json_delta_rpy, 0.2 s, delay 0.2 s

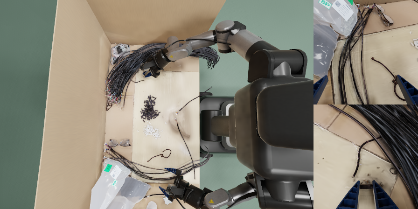R 472 -309 32, 57 31 -76, 48 -88 0, 19. L 347 304 130, 79 -24 -57, -28 -96 1, 101. Camera 405 -11 1096, -1 -10 -100, -100 -2 1

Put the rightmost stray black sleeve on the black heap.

{"right": {"position": {"x": -2.7, "y": 23.3, "z": 4.8}, "rotation": {"roll": -0.1, "pitch": -0.1, "yaw": 0.0}, "grip": 0.00}}
